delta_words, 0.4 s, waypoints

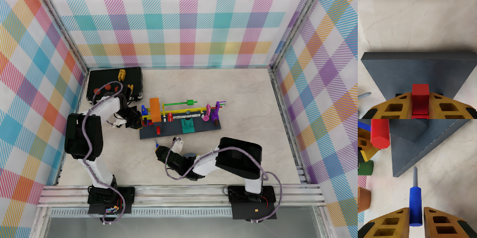R -99 919 362, -58 49 65, 62 79 -4, 12. L -200 904 494, 37 93 5, -14 0 99, 13. Camera 960, -1 87 50, 100 1 0

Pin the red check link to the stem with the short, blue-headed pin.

R left 39 up 30 away 25 tipaway 7 cw 8 tipleft 16 close 12 L right 0 tipaway 0 close 13
